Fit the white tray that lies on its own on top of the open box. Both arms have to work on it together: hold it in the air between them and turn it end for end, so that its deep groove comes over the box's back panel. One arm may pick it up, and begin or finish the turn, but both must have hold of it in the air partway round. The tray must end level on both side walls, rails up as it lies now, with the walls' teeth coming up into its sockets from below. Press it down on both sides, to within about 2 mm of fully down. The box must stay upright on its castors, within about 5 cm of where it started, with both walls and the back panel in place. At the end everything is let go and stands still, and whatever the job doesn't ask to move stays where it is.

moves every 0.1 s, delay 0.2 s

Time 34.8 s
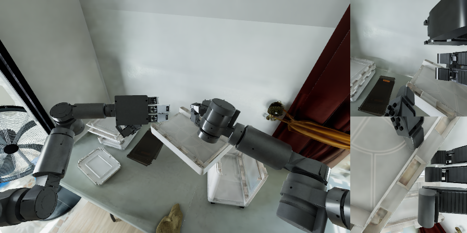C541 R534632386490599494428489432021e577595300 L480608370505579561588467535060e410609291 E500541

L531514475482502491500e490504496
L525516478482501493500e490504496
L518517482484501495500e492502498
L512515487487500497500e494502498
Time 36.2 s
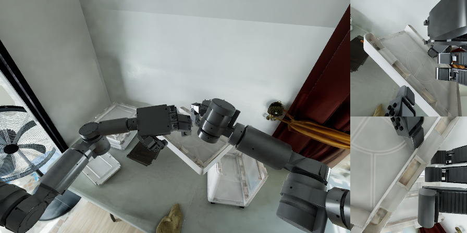C541 R534632386490599494428489432021e577595300 L499618356521594526584469544060e405611288 E500541

L506507498
L502509499
L500510500
L500509500
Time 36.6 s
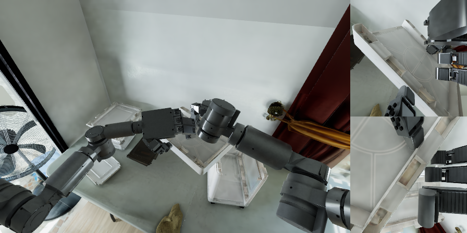C541 R534632386490599494428489432021e577595300 L502621355522594525584469544060e408611288 E500541

L500506499
L500505499
L500506500
L500507500
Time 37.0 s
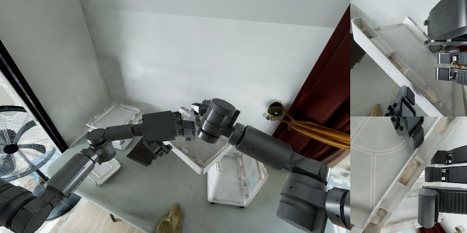C541 R534632386490599494428489432021e577595300 L502624355522594525584469544060e408611288 E500541

L500506499
L500506499
L500505500
L500504500
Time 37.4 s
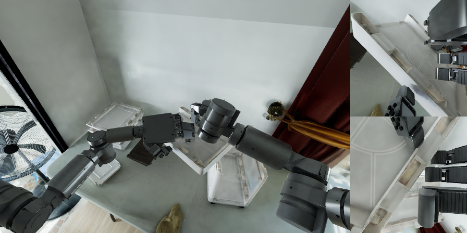C541 R534632386490599494428489432021e577595300 L501627355522594525584469544060e409612287 E500541

L500504500
L500503500
L500503499
L500503499
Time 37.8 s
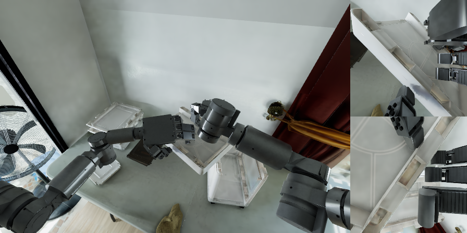C541 R534632386490599494428489432021e577595300 L501628355522594525584469544060e409612287 E500541

L500503500
L500503500
L500503500
L500503499
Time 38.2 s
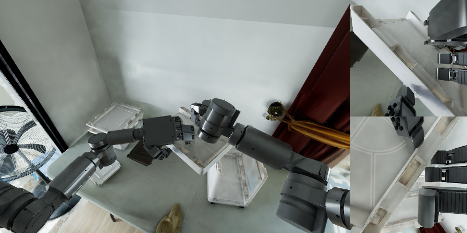C541 R534632386490599494428489432021e577595300 L501629355522594525584469544060e409612287 E500541

L500503499
L500503500
L499503500
L499503499
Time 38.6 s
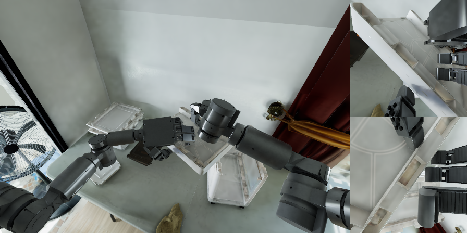C541 R534632386490599494428489432021e577595300 L501630355522594525584469544060e409612287 E500541

L500503500
L500503500
hold
L500501500500500500460
